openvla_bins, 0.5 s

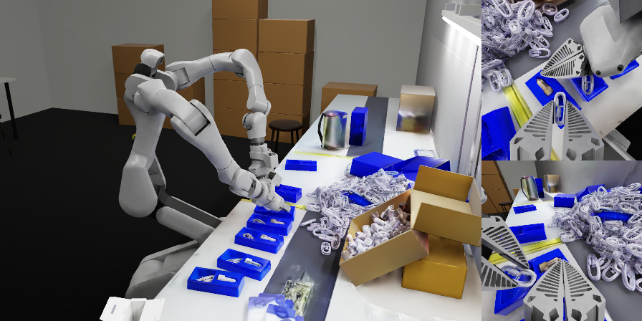R 189 197 1765, 54 37 75, 73 23 -64, 0. L 108 169 1805, 15 98 14, -82 20 -53, 27. Base. Camera 836, 0 -94 -34

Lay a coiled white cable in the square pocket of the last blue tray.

128 129 128 128 128 128 0 126 148 137 130 129 129 45 128 128 128
